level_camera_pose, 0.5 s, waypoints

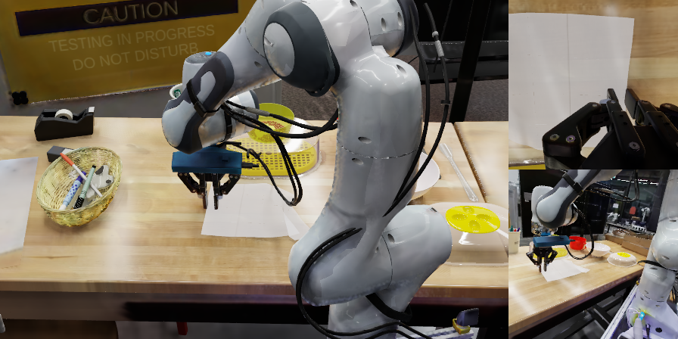R -95 903 1130, 0 100 0, -100 0 7, 18. Camera 917, 0 59 81, 100 0 0
R476726532500600500400500507018

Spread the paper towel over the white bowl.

R477727531500600500400500507000
